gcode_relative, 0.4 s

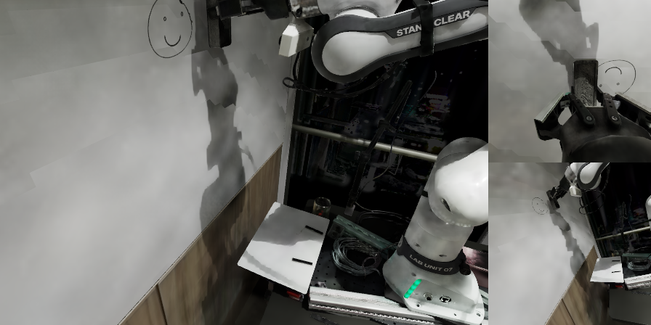R 542 37 672, 98 -2 -22, 2 100 0, 51. Camera 192 615 717, 38 -75 -54, -89 -45 0

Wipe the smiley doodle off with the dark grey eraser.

G91 G1 X13.8 Y-3.9 Z3.7 A0.0 B0.0 C0.0 S11.1
